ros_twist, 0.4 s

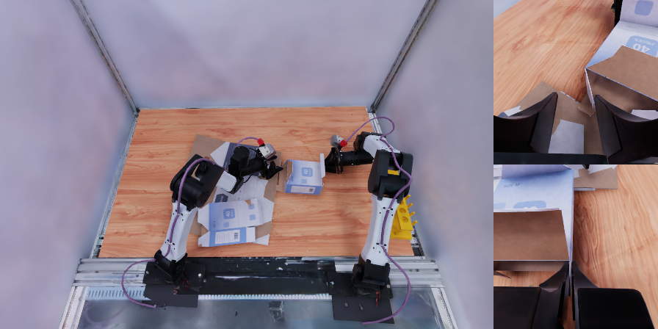R 433 -209 26, 1 96 -28, 99 -5 -14, 2. L 438 -39 45, 46 -87 -14, -88 -47 -3, 52. Camera -146 34 953, 53 5 -85, 6 -100 -2

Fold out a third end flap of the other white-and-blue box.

right_twist: {linear: {x: 0.000, y: 0.000, z: 0.000}, angular: {x: 0.00, y: 0.00, z: 0.00}}
right_gripper: {position: 0.000}
left_twist: {linear: {x: 0.032, y: 0.012, z: 0.007}, angular: {x: 0.00, y: 0.01, z: 0.00}}
left_gripper: {position: 0.052}
